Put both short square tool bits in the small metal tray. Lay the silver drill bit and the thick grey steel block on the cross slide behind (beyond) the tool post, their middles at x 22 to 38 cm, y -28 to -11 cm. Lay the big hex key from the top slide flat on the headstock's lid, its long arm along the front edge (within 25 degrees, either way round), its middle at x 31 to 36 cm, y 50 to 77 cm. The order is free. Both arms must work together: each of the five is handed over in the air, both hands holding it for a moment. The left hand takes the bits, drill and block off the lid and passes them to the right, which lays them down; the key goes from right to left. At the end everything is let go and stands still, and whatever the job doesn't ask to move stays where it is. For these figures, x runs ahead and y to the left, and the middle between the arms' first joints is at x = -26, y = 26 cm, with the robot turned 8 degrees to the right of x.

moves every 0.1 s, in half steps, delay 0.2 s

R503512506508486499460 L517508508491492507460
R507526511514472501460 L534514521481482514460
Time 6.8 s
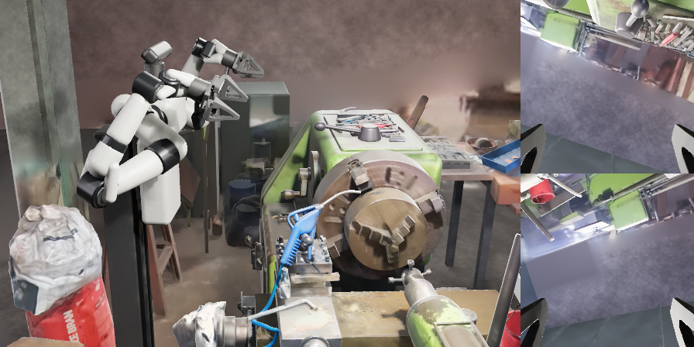C520 R490597630592537490522471593089e399643604 L504598755591540488499531595089e421641802

R507532509518466500462 L543520524478478520460
R505528508518466498482 L541520526480478520472
R505528508518468498500 L541518528480480518487
R505528510518468498500 L541520530480478518500
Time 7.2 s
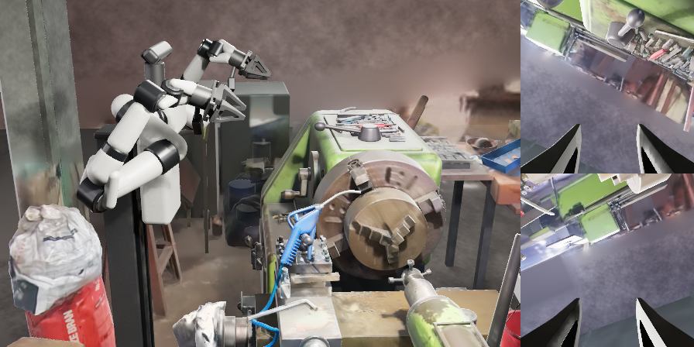C520 R491603634592536516500459591036e398647605 L511601757587549491484543589029e422638804

R505526510516466498500 L541520528480478520500
R505524508516466498500 L541518526480478520500
R507524511518468500500 L543518528480478518500
R510528515520468500500 L541518526480480518500
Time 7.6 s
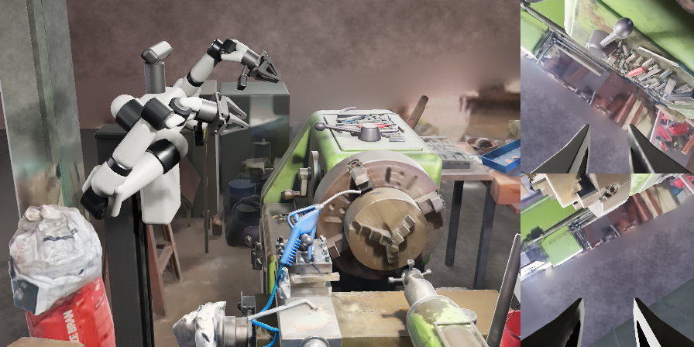C520 R493609636585532543478448582036e400652607 L519604761581559495466553577026e426634805

R512530523520470502500 L541520526480480520500
R517532526523472504500 L541520526480478520500
R522534536523472510500 L539520526480478520500
R527538541524474514500e513498491 L539520526480478520500
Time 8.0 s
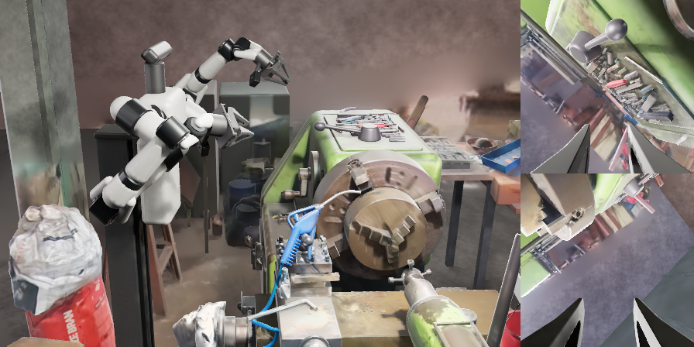C520 R496615640572524565463434566036e405655607 L528608765573568495449559563026e431629807

R531536549524480516500e509490487 L537518524480480518500
R536538555522486518500 L535518522480482518500
R524530540513490513500 L522512516487488513500
R526526537514494515500 L520512514487488513500
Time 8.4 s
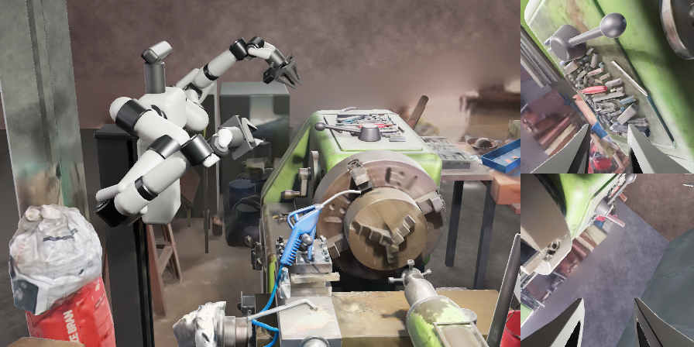C520 R502622650559517579462420546036e408656605 L536611769565576494434560546026e435625807

R535526547518496520500 L524514516484486516500
R527528547514494519500 L522514518487486513500
R529524543512496519500 L522508516487486511500
R537526548516496522500 L526512517484484516500
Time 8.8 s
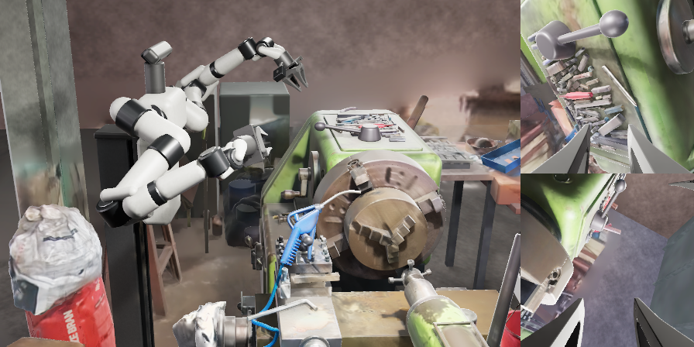C520 R508628657554514583471410534036e411654603 L541614772558581492425557534026e439621807

R525522544512494519500 L522512518485486514500
R522518540508496519500 L522510516485488514500
R529520547513496529500 L526510519482484516500
R526524554514494537500 L531516525478478518500
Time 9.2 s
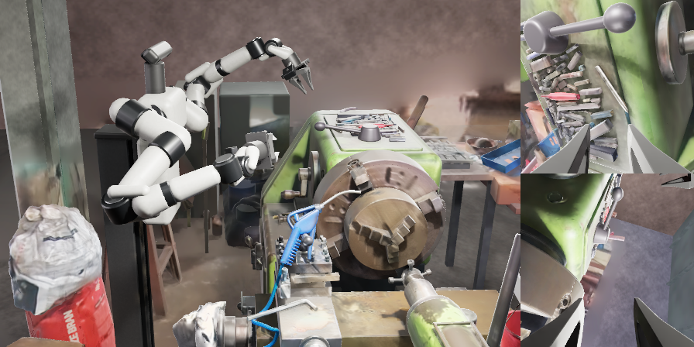C520 R514633665551513585484404524036e415650600 L546617774551585487418553521026e443617806

R523516546510496533500 L530516519480480518500
R520514538508496533500 L530516519480482516500
R518514534506494538500 L530514519478480516500
R519510528504496538500 L529516523478480518500
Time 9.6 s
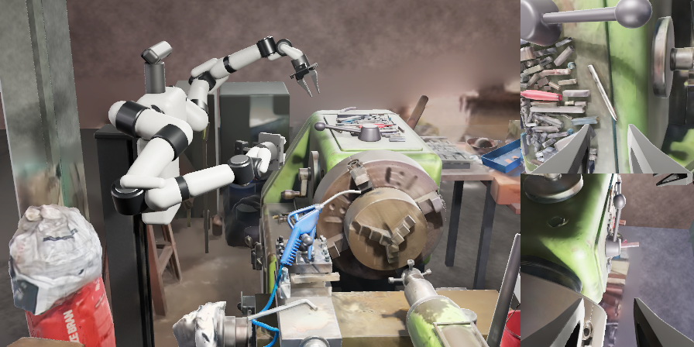C520 R518637676543515589509401512036e423642596 L551622778541589480409542501026e448613805

R520506522504498536500e534484500 L529514523480480516500
R514504523504496536500 L528514521480480516500
R512504521504496536500 L528516521480480516500
R510500519502496536500 L526520521480480516500
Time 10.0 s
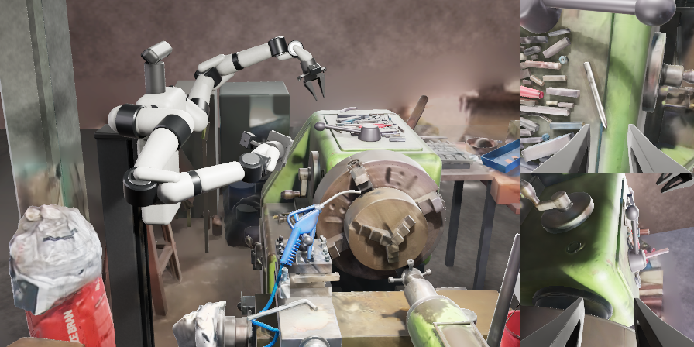C520 R521640682534523591537407509036e430637595 L557625782532590471405527482026e454608803

R510502519502494538500 L526524521480480516500e528466483
R508502517502494538500 L526530521478480518500e532468481
R506500515502496534500 L526518521482480516500
R503500510500498520500 L521496510491488507500
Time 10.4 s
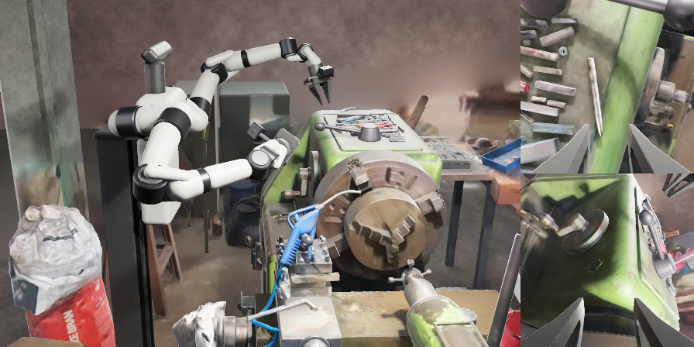C520 R522641686523529593560421510036e435636597 L561633787523589460407509465026e460603799

R503502506499498514500 L510516501494496505500
R502504504500498516500 L504532504495496507500
R502504504501498514500 L503534510497494506500
R500502502501498510500 L505522508496496502500
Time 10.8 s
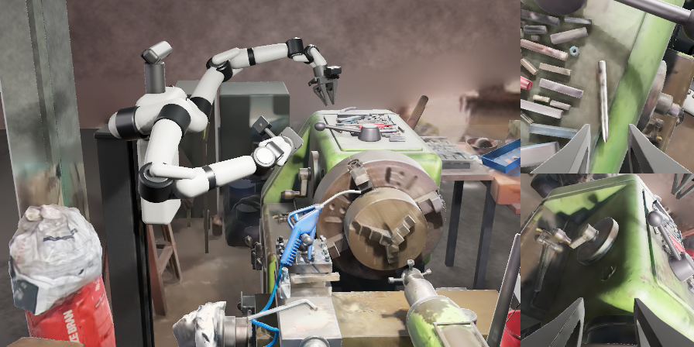C520 R523641688517531594570429510036e437635597 L565634787522587456408503460026e464601797

R500506502499500510500e506482499 L507514505496496500500e504490498
R502504502499500510500e508480497 L505516508e504488498
R504502500499500508500 L504510504498498500500
R504504498499500508500 L507500493498500500500
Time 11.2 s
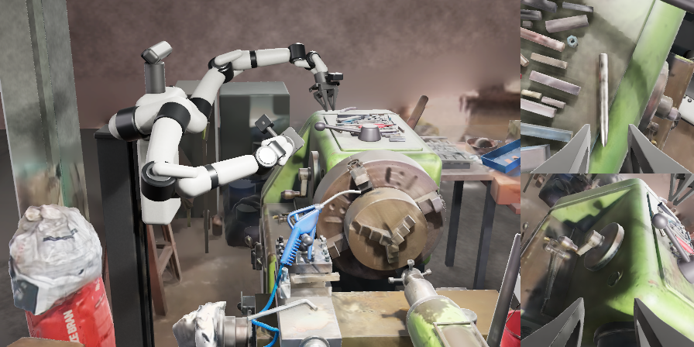C520 R522640689514530594573433511036e439634598 L565640789521587455410499456026e466601796

R500508500499500508500 L506502499
R502506500 L503504506
R500504498 L501506508
R500504498 L501504508
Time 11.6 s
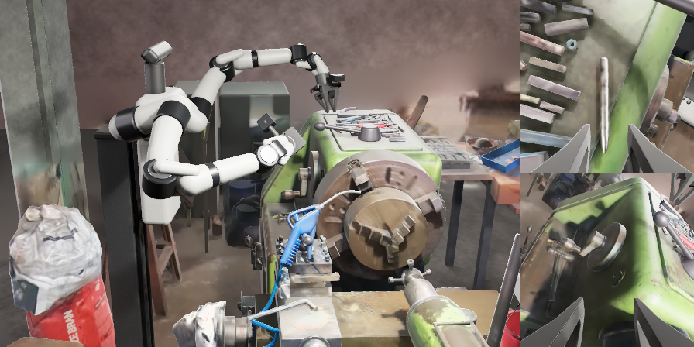C520 R523641689513531594576435511036e439633598 L566639787521586454410499457026e466600795

R500504498 L501502506
R500504498 L501502506
L499502506
L498502504
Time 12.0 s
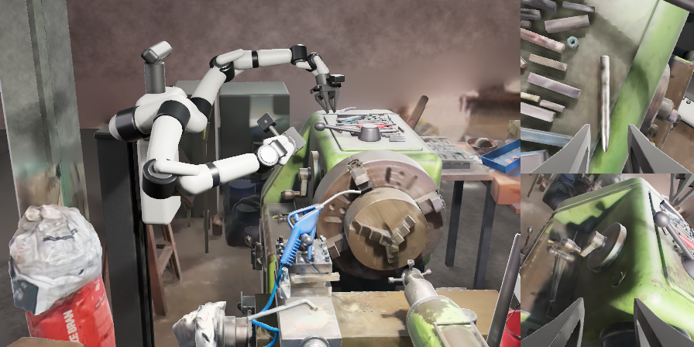C520 R523641689513531594576436511036e440633598 L566639787521586454410499457026e467600795

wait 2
R501502506500496516500 L504518498
R501502514501494532500 L509536493
R504496520504494534500 L507546489
R500492520503494528500 L505540489
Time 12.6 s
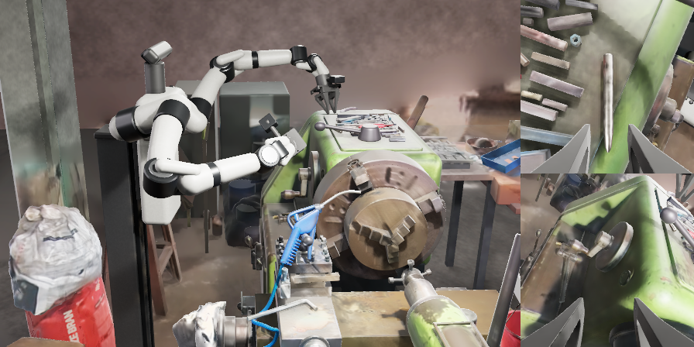C520 R523643690507533594584447512036e441632598 L567642787522586454410500456026e467601795

R501494514502496520500 L505524489
R501494514502496522500 L505518489
R501496514503496524500 L503516492e502490498
R499494514502494522500 L501516492e502488498
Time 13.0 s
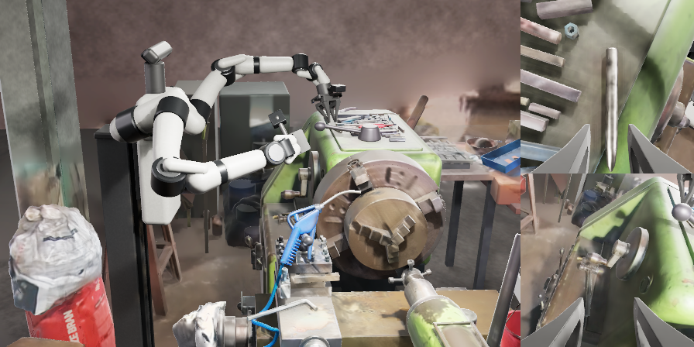C520 R523642692498532595592464515036e445632600 L568649787521586454410499456026e468603795

R501494510501496512500 L501504492
R501496512501498512500 L505496487
R499498514502496518500 L503502490
R499496514504496522500 L501508492
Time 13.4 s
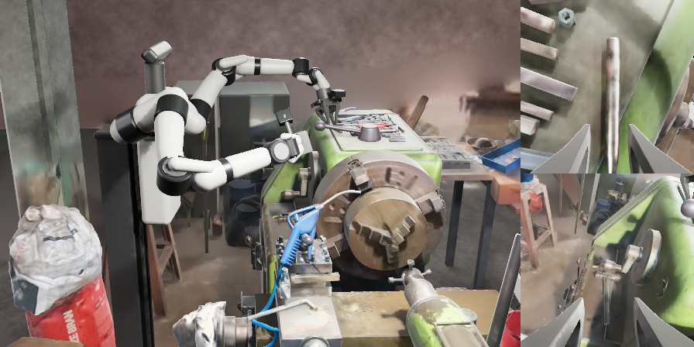C520 R523642694491531595596476517036e448632602 L568652787521586455411498455026e468603795

R501494510503498514500 L501508492
R501496506 L499506492
R500496504 L499502492
R500498504 L501500494
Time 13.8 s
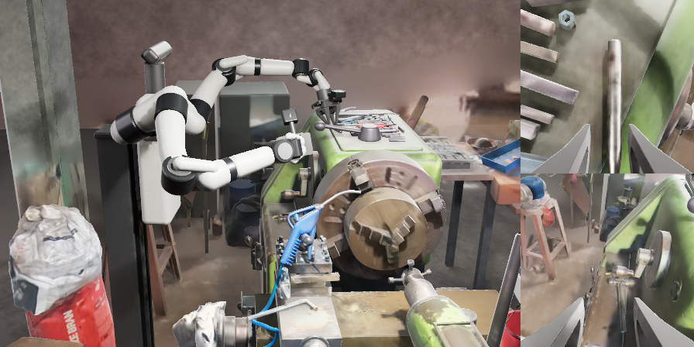C520 R523642696487529595597486518036e450632603 L568653787521586454410499456026e468603795

R500498504 L501500492e502490498
L501498494
L499500494
L499498494
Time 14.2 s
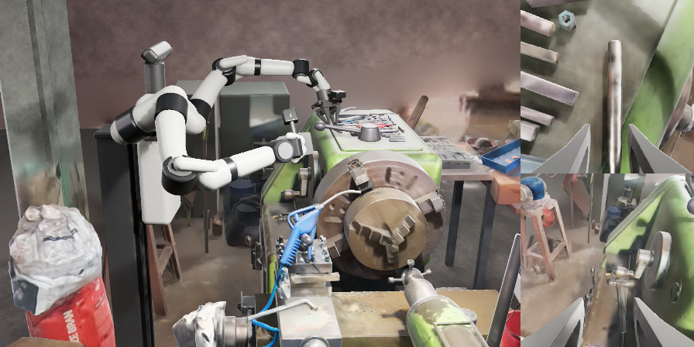C520 R523642696487529595597486518036e451633603 L568653787522586454410499456026e468603795

L500498496
hold
hold
hold
